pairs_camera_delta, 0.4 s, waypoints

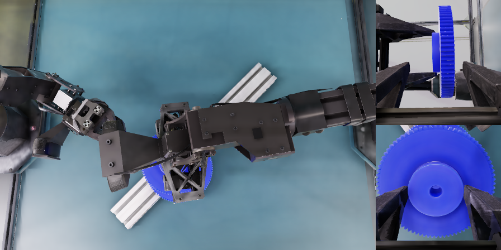R -27 62 585, -21 26 94, -16 -96 23, 55. L -101 40 605, 81 56 -15, 3 21 98, 51. Camera 787, -3 -23 -97

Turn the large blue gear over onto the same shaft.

R: position x=-1 y=-1 z=-6 rotation rx=-0.2 ry=-0.7 rz=+0.1 grip=-15 | L: position x=+27 y=-7 z=+8 rotation rx=-0.2 ry=-0.1 rz=+0.0 grip=-1
